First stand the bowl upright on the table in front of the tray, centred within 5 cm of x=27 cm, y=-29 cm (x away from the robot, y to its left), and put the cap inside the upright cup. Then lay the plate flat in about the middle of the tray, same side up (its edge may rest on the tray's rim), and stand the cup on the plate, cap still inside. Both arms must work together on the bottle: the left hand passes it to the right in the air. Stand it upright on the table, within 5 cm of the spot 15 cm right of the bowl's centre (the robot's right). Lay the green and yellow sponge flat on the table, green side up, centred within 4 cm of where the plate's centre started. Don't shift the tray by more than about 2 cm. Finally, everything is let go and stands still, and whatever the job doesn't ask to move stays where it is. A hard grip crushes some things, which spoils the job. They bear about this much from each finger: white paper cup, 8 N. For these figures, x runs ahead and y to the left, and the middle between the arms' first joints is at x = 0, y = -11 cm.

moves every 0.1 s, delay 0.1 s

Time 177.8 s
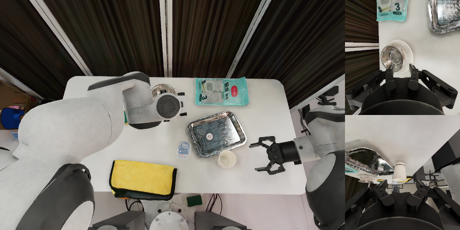C567 R582697284417556492509499400085e575569242 L491700346493590544512545411045e446571249

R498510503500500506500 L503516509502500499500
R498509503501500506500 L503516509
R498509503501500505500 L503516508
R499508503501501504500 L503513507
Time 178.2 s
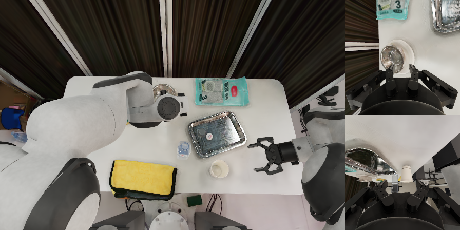C567 R581699284415553491510499400085e575571245 L491703347492589545512546412045e447573251

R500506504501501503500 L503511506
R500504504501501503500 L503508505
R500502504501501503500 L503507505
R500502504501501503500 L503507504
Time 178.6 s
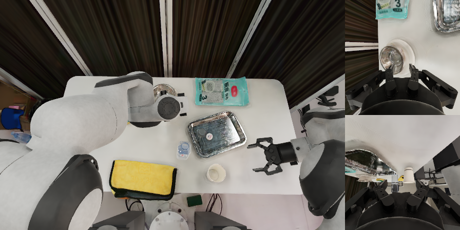C567 R581700284415552491510499400085e576572247 L491704348493589545512546412045e448574253

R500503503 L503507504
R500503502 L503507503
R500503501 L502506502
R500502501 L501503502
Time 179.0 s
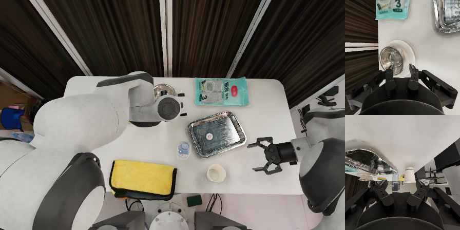C567 R581700284414550492509500400085e576573248 L492705348493589546512546412045e448575253

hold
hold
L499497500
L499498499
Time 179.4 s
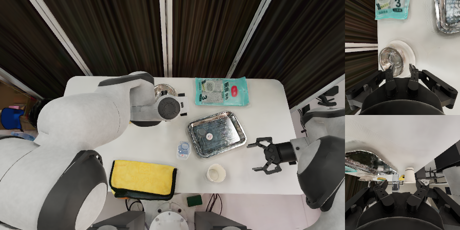C567 R581701285414550492509500400085e577573249 L492706349493589546512546412045e448575254

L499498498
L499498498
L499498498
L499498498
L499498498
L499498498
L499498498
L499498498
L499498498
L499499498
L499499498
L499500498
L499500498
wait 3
